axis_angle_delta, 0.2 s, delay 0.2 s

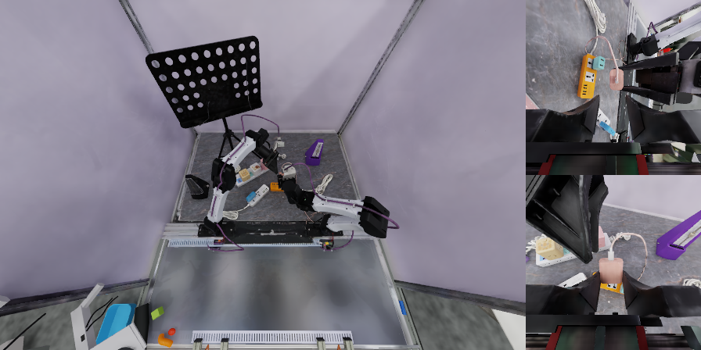R 262 -77 169, 94 18 -28, 21 -98 7, 42. L 297 -34 189, -39 -77 -51, -71 -10 70, 51. Camera -151 35 941, 48 0 -88, 0 -100 -1

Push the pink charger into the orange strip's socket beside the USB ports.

right position: 0.0 0.0 0.2; rotation: 0.46 -0.79 -0.40 0.7; gripper: 2.9
left position: -0.3 -0.2 0.3; rotation: -0.47 0.87 0.14 1.2; gripper: 5.0
